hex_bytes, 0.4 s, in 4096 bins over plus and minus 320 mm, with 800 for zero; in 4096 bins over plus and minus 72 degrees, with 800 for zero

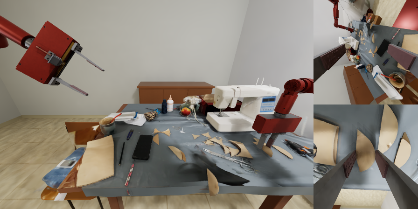R 535 393 410, 1 100 0, 100 -1 7, 40. L -222 66 367, 80 60 5, -55 77 -32, 94. Base. Camera 426, 0 38 92, 100 0 0

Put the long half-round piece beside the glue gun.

80D7E68528078097F4B29800800800800800800000800800800
